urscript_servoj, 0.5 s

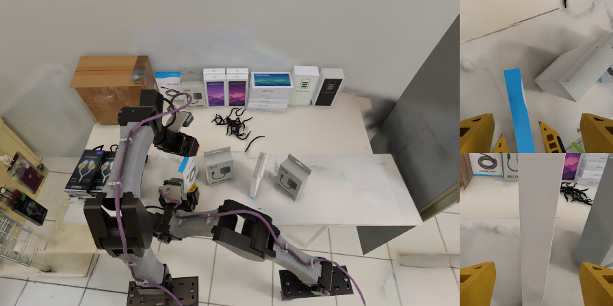R joints 70 136 96 -28 77 62, 313 164 86, 95 -25 -21, -24 -97 10, 59. L joints -4 102 99 -71 23 18, 380 142 210, 23 -41 -88, -45 -85 28, 60. Camera -85 29 895, 54 -3 -84, -7 -100 -1
servoj([1.2278, 2.3820, 1.6773, -0.4913, 1.3433, 1.0865]) # right
rq_move(93) # right
servoj([-0.0611, 1.7797, 1.7345, -1.2414, 0.4092, 0.3145]) # left
rq_move(90) # left

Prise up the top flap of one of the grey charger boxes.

servoj([1.2201, 1.8268, 1.1908, -0.2346, 0.9421, 0.8762]) # right
rq_move(76) # right
servoj([-0.1524, 1.8232, 1.8563, -1.3430, 0.3568, 0.6530]) # left
rq_move(47) # left
